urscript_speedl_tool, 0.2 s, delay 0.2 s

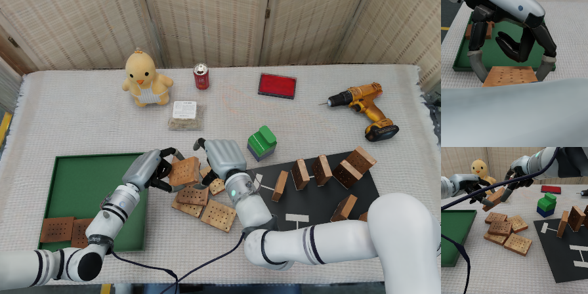R -72 717 267, -81 59 -2, -3 0 100, 91, tips -23 73 143, -26 152 150, -37 81 95, -41 87 70, -53 92 57. L -120 740 261, 86 51 4, -5 1 100, 64, tips 0 83 133, 13 139 149, 23 82 97, 37 84 82, 59 86 88. Camera 902, -2 91 41, 100 2 0

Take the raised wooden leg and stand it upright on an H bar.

speedl(in_tool([0.001, -0.003, 0.007, 0.00, 0.00, 0.00]), a=5) # right
rq_move(17) # right
set_thumb([0.000, 0.000, 0.000]) # right
set_index([0.000, 0.000, 0.000]) # right
set_middle([0.000, 0.000, 0.000]) # right
set_ring([0.000, 0.000, 0.000]) # right
set_little([0.000, 0.000, 0.000]) # right
speedl(in_tool([0.002, 0.001, -0.001, 0.00, 0.00, 0.00]), a=5) # left
rq_move(207) # left
set_thumb([0.000, 0.000, 0.000]) # left
set_index([0.000, 0.000, 0.000]) # left
set_middle([0.000, 0.000, 0.000]) # left
set_ring([0.000, 0.000, 0.000]) # left
set_little([0.000, 0.000, 0.000]) # left
